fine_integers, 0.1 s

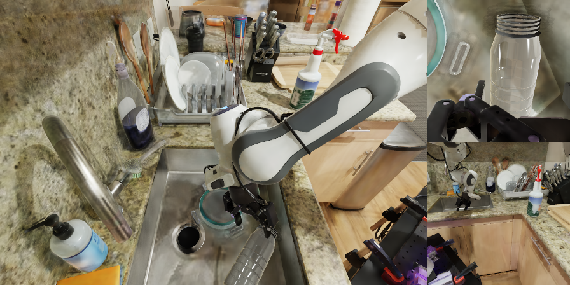R 412 369 107, -47 2 -88, -85 -29 45, 88. Camera 281 604 673, 58 -43 -69, -58 -81 1
41217,36939,10746,22476,-16835,-5857,8820

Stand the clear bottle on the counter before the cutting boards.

38939,37641,6466,22445,-17088,-5800,8786
